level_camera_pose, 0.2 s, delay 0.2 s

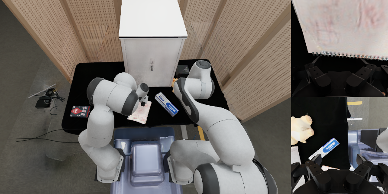R 278 823 472, 0 100 0, -2 0 -100, 85. L -102 1113 587, -34 93 11, -21 3 -98, 85. Camera 1122, 2 86 51, 100 -2 0
R570706368500600500498500400085 L475778397466593511479503402085

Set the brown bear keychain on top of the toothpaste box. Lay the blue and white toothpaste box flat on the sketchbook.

R567711372500600500487500401085 L473769397466593510479503402085
